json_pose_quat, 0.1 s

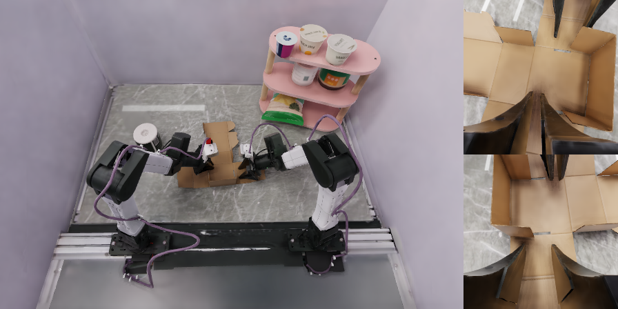R 277 -51 21, -2 90 -44, 100 3 2, 41. L 300 64 36, 23 -83 -52, -97 -25 -2, 13. Camera -187 17 949, 51 -3 -86, -2 -100 3
{"right": {"position": [0.277, -0.051, 0.021], "rotation": [0.377, -0.586, -0.613, -0.374], "gripper": 0.041}, "left": {"position": [0.300, 0.064, 0.036], "rotation": [0.294, 0.687, -0.535, 0.394], "gripper": 0.013}}

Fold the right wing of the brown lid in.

{"right": {"position": [0.274, -0.055, 0.013], "rotation": [0.370, -0.602, -0.610, -0.360], "gripper": 0.040}, "left": {"position": [0.286, 0.062, 0.017], "rotation": [0.319, 0.678, -0.540, 0.382]}}
